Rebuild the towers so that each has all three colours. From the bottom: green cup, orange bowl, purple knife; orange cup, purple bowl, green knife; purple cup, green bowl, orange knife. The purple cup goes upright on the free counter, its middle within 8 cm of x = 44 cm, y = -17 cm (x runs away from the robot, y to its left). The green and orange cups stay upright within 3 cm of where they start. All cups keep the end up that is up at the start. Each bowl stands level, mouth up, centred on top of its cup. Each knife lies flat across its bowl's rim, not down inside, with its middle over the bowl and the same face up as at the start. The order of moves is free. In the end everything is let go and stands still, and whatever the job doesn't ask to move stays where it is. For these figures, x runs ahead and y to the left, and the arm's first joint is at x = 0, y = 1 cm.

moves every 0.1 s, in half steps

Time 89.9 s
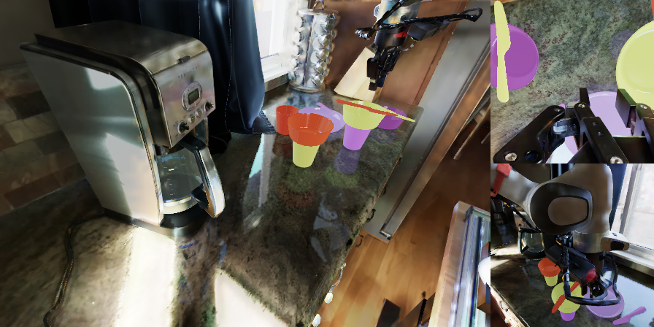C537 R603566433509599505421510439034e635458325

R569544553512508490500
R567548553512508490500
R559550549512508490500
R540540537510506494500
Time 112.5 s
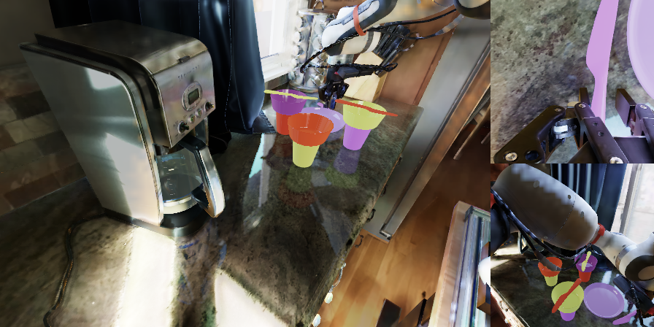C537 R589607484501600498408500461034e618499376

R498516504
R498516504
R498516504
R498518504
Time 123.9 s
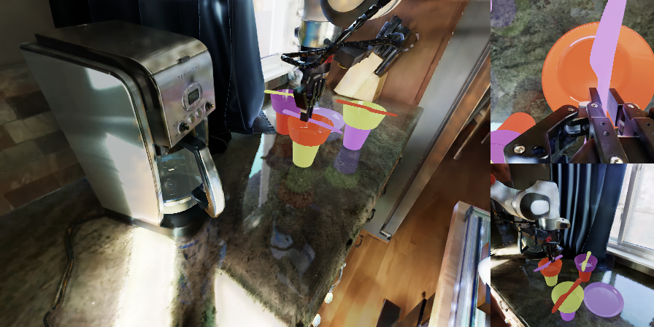C537 R542574395502600499438500422019e624460323

R504502500500498500517
R502500500500498500509
hold
hold
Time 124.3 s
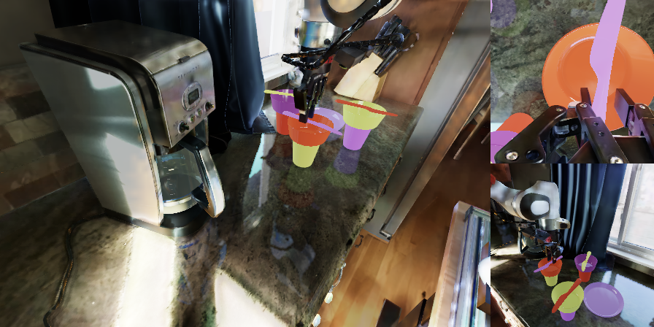C537 R542574395502600499438500422032e624460323

hold
hold
hold
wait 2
R500462500
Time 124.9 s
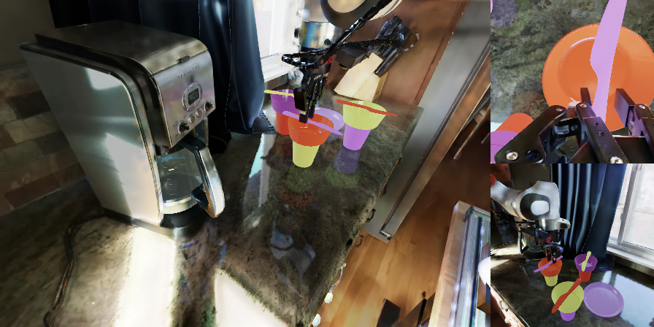C537 R542574395502600499438500421032e624459323

R500426502
R498386502502500502500
R494358504
R492348504502500504540
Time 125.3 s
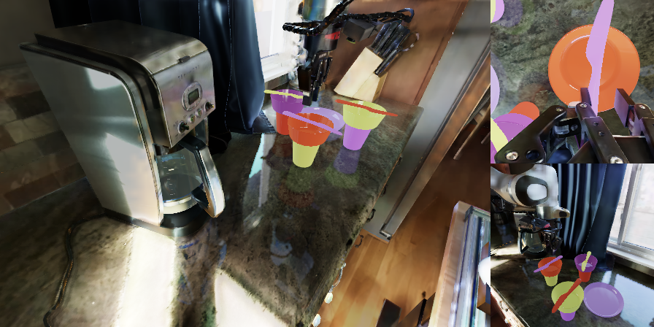C537 R542559394501600500438500421033e628458319

R490348504502502502540
R492396506500502502540
R492442506500500500540
R492484506498500500536
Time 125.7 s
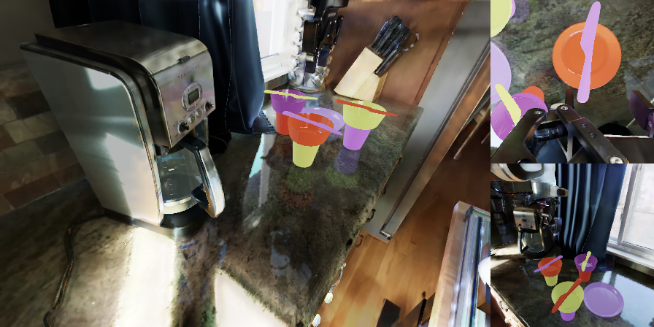C537 R542542394499600501438500421065e631457314

R492504508498500498528
R492506508498500498519
R492506508498500498510
R492504508
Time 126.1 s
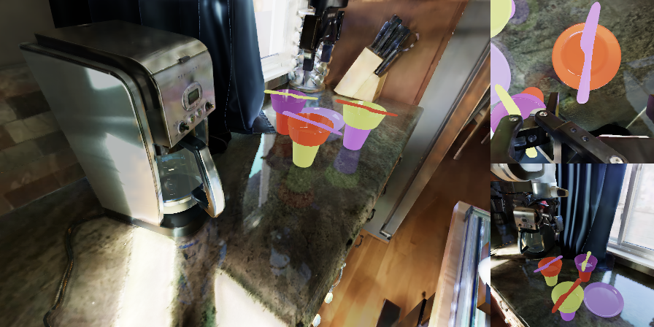C537 R542543394500600500438500421088e631457315

R492502508
R494500506
R496498504
hold
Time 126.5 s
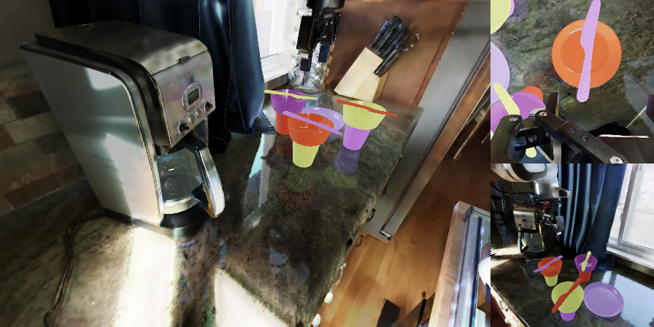C537 R541543395500600500438500421088e630458316

hold
hold
hold
hold
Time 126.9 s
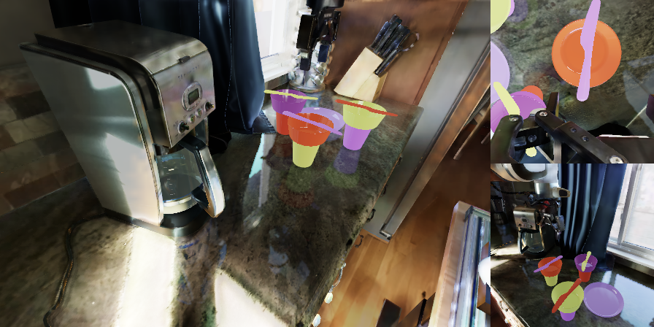C537 R541543395500600500438500421088e629458316

hold
hold
hold
hold
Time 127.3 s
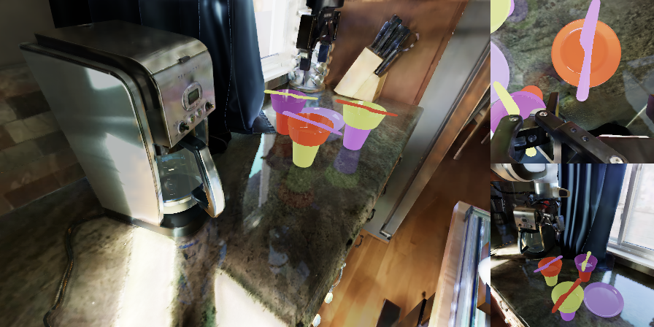C537 R541543395500600500439500421088e629458316

hold
hold
hold
hold
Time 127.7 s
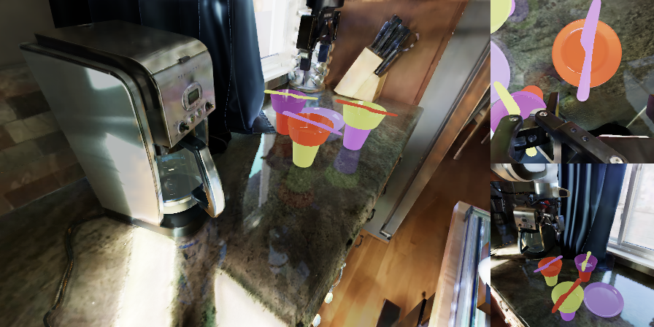C537 R541543395500600500439500421088e629458316

hold
hold
hold
hold
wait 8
done
